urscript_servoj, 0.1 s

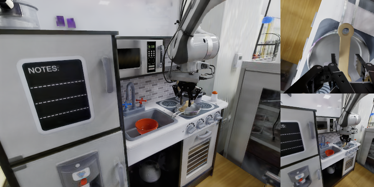R joints -4 24 -14 -122 4 146 51, 561 -185 51, 3 -6 -100, 95 33 1, 37. Camera 155 340 325, 80 -51 -32, -55 -83 -4
servoj([-0.0675, 0.4118, -0.2388, -2.1207, 0.0659, 2.5544, 0.8917])
rq_move(152)

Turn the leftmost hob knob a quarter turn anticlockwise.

servoj([-0.0782, 0.3195, -0.2560, -2.1589, 0.1418, 2.4788, 0.9253])
rq_move(153)
